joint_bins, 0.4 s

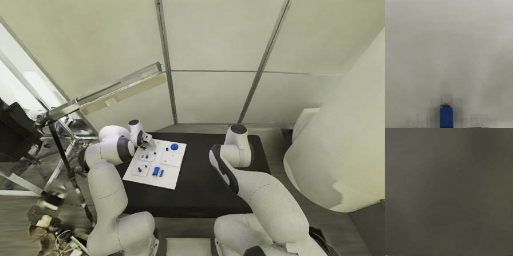R joints 1 -38 1 -159 1 121 45, 332 -240 307, 1 0 -100, 2 -100 0, 78. L joints 18 41 -10 -106 11 145 60, 625 338 41, -2 -1 -100, -23 -97 1, 22. Camera -121 -32 1116, 66 -2 -75, -3 -100 0

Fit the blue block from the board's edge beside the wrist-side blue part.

128 128 128 128 128 128 128 255 128 129 128 127 128 131 129 70
